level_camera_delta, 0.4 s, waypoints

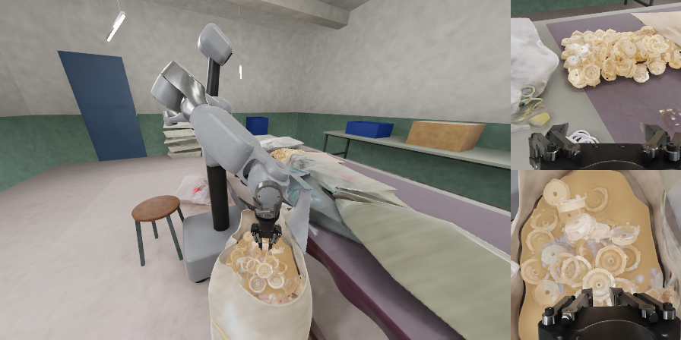R 36 448 396, 1 98 19, 100 0 -7, 20. L -157 243 1526, 81 59 -3, -1 -4 -100, 88. Camera 471, 0 37 93, 100 -1 0

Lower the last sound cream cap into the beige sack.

R500395500500500500554
